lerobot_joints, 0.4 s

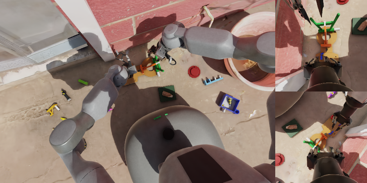R joints 16 67 -82 65 5 2 -50, 525 -65 161, 0 22 -98, 73 67 15, 49. L joints 6 -61 64 -67 -15 26 29, 521 72 80, 23 -27 -93, -97 -2 -23, 21. Camera 312 99 1142, 5 -2 -100, -32 -95 0
{"right_j1.pos": 15.9, "right_j2.pos": 67.0, "right_j3.pos": -82.4, "right_j4.pos": 64.9, "right_j5.pos": 5.1, "right_j6.pos": 2.2, "right_j7.pos": -49.7, "right_grip.pos": 51, "left_j1.pos": 6.4, "left_j2.pos": -60.6, "left_j3.pos": 64.0, "left_j4.pos": -66.8, "left_j5.pos": -15.4, "left_j6.pos": 26.0, "left_j7.pos": 29.1, "left_grip.pos": 22}

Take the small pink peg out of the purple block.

{"right_j1.pos": 11.8, "right_j2.pos": 68.6, "right_j3.pos": -78.2, "right_j4.pos": 63.6, "right_j5.pos": 13.1, "right_j6.pos": -11.1, "right_j7.pos": -49.5, "right_grip.pos": 64, "left_j1.pos": 8.3, "left_j2.pos": -55.9, "left_j3.pos": 65.4, "left_j4.pos": -71.5, "left_j5.pos": -11.7, "left_j6.pos": 29.1, "left_j7.pos": 21.7, "left_grip.pos": 23}
